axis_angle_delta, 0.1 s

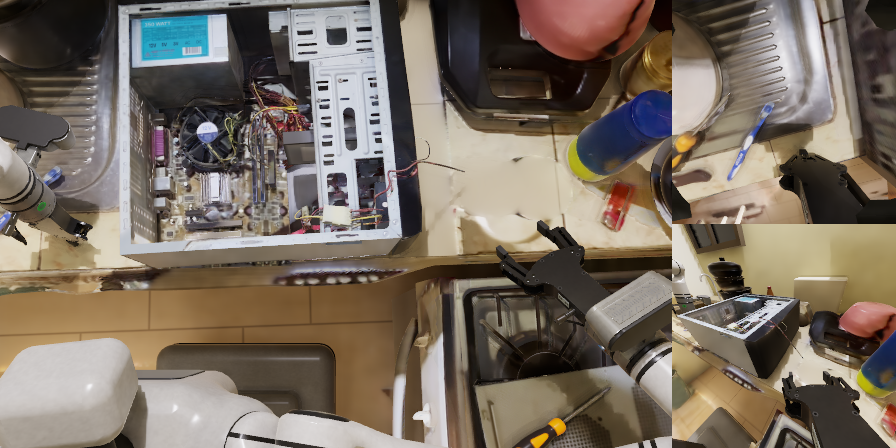R 232 -509 151, 71 41 -57, 49 -87 -3, 62. L 281 151 12, -18 5 -98, -27 -96 0, 1. Camera 128 -248 928, 17 -1 -98, -3 -100 1

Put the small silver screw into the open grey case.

left position: 0.0 0.0 0.9; gripper: 0.0
